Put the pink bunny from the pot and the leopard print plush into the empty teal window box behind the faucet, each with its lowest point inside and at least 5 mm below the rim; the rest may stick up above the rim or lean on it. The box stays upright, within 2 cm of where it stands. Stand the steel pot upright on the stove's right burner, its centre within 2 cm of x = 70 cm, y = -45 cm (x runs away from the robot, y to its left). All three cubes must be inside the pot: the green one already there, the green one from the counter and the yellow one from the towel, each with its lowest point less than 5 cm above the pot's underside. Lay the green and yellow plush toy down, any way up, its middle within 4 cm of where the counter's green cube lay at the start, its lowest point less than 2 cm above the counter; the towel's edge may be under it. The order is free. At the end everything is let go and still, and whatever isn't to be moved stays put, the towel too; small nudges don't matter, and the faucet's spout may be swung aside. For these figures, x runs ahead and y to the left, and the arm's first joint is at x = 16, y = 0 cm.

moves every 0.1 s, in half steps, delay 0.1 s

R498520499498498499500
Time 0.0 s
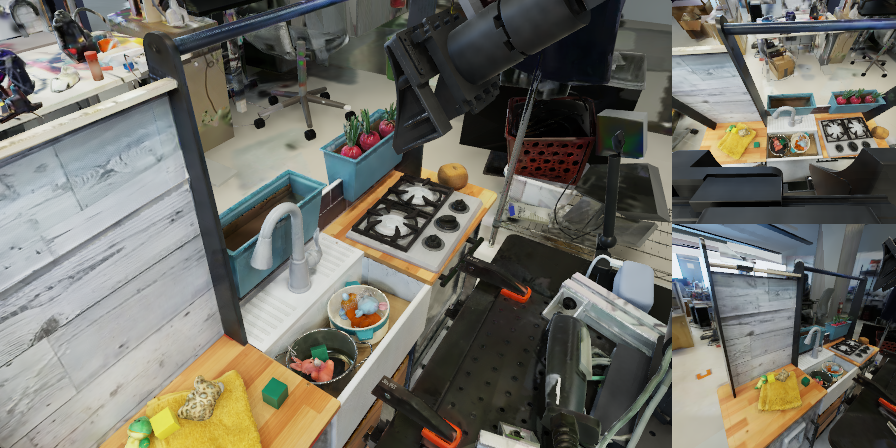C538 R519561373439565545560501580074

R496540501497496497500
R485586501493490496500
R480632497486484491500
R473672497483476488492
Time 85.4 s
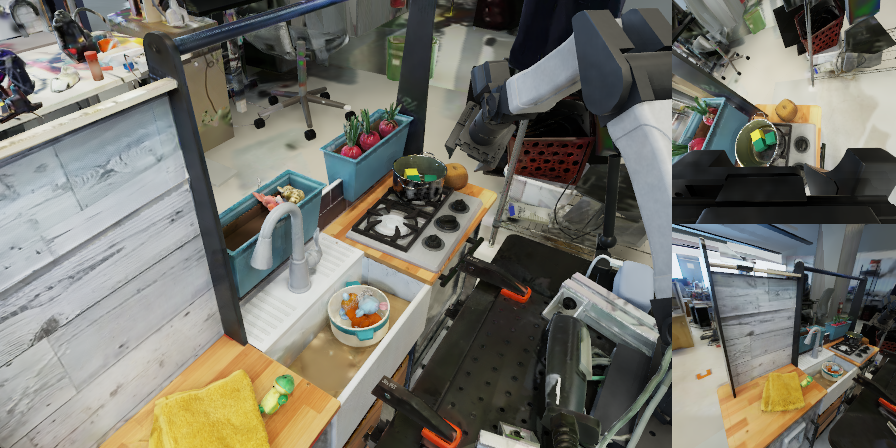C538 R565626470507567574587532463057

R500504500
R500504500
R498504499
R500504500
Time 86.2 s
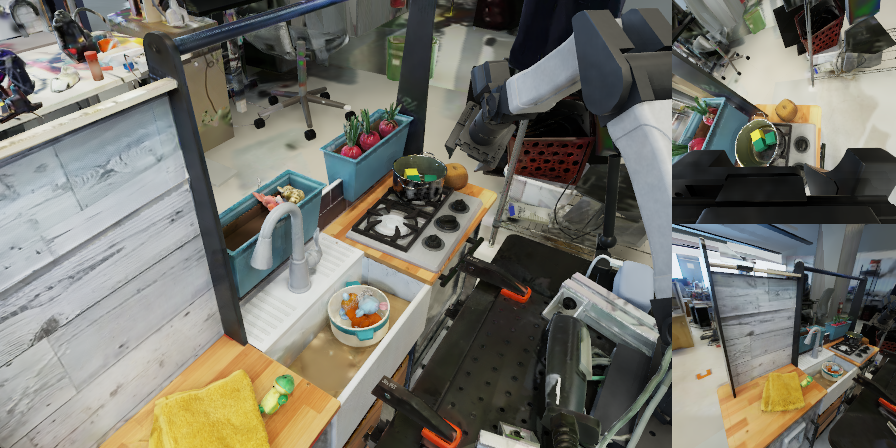C538 R565626470507567574587532463057

R500504500
R500504500
R500504500
done
